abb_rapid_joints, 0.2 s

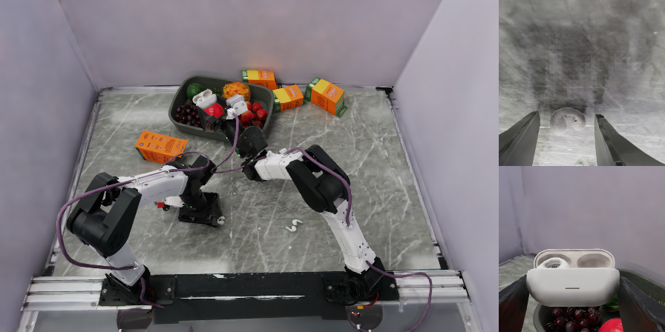R joints 41 135 85 74 3 -2, 487 114 227, 72 56 42, 61 -79 1, 68. L joints -33 96 51 -44 9 -113, 210 103 17, -6 -15 -99, 98 -18 -3, 42. Camera -191 15 961, 53 -2 -85, -2 -100 1
T_ROB_R: MoveAbsJ [40.7,134.6,84.5,74.0,3.4,-2.1], vmax, fine, tool0;
T_ROB_R: g_MoveTo 68.4;
T_ROB_L: MoveAbsJ [-33.0,95.9,51.4,-44.4,8.8,-112.6], vmax, fine, tool0;
T_ROB_L: g_MoveTo 42.3;

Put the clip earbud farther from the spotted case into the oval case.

T_ROB_R: g_MoveTo 27.5;
T_ROB_L: MoveAbsJ [-33.3,96.6,51.3,-42.3,8.8,-112.6], vmax, fine, tool0;
